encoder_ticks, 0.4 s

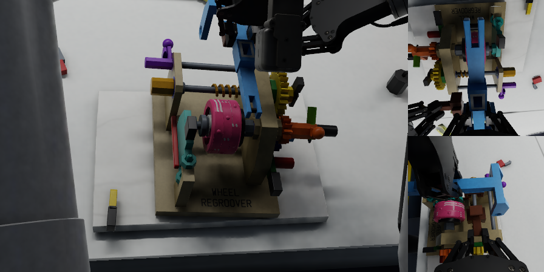R joints 86 41 -91 -67 53 17 65, 516 -79 223, 1 76 -65, 100 -6 -5, 13. L joints -113 7 111 -65 -16 -38 -79, 492 -4 248, 10 0 -99, 4 100 1, 18. Camera 2 203 750, 55 -23 -81, -12 -97 19
3021,2517,1011,1286,2654,2238,2788,13,766,2123,3307,1304,1869,1619,1151,18

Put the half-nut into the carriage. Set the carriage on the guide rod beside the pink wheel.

3022,2494,1012,1282,2658,2256,2769,0,766,2123,3307,1304,1869,1619,1151,0
